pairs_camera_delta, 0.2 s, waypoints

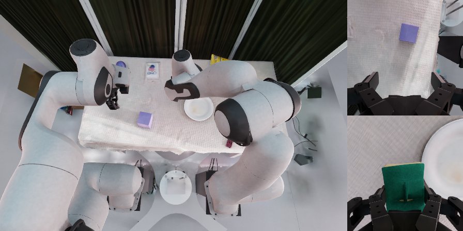R 39 -140 1093, 2 33 94, 65 72 -26, 56. L -236 -79 814, 1 31 95, -2 95 -31, 85. Camera 1060, 1 -33 -94

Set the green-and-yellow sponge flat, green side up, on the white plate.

R: position x=+30 y=+23 z=-12 rotation rx=-0.5 ry=-3.1 rz=-5.3 grip=-40
